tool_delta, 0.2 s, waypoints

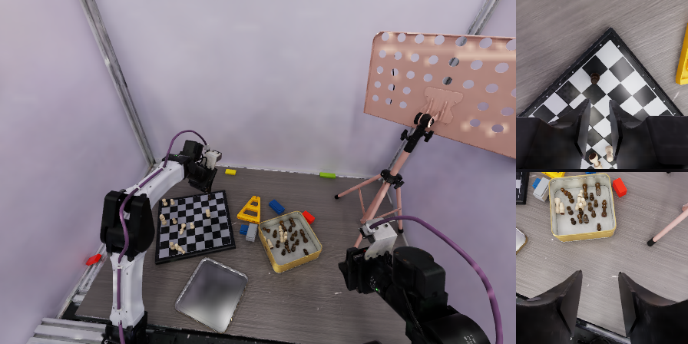R 241 561 251, -22 52 82, 97 0 26, 45. L -187 721 621, 27 83 49, 88 0 -48, 23. Camera 828, 2 71 71, 100 -3 0

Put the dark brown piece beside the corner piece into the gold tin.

R500500500500500500501 L497500505500499500499
